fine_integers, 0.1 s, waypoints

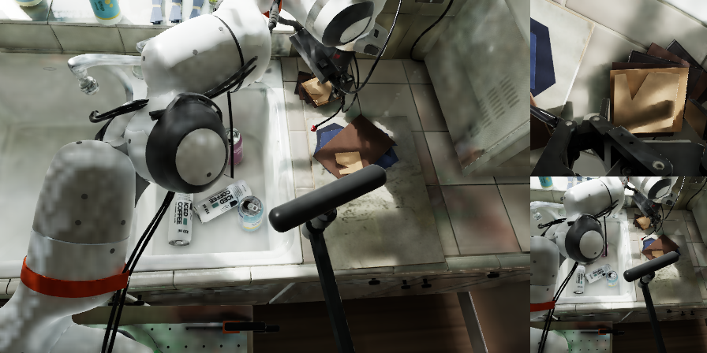R 625 -451 30, 0 1 -100, 89 46 0, 79. Camera 29 -212 740, 42 -11 -90, -1 -99 11
62516,-45141,3028,-16360,-26768,-70,7903

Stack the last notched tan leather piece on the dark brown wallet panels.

62351,-45288,4980,-16349,-26787,-74,7899
